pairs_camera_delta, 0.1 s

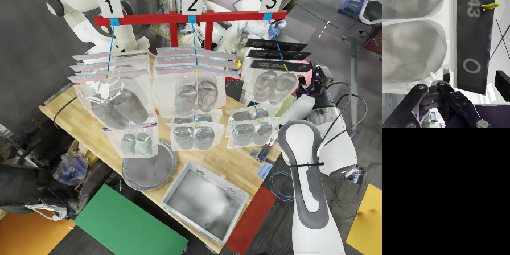R 378 -188 796, -6 -88 47, 19 -47 -86, 61. Camera 1439, 1 -50 -86

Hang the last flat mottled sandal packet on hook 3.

position x=+1 y=+17 z=-9 rotation rx=+0.2 ry=+0.1 rz=+0.0 grip=-1
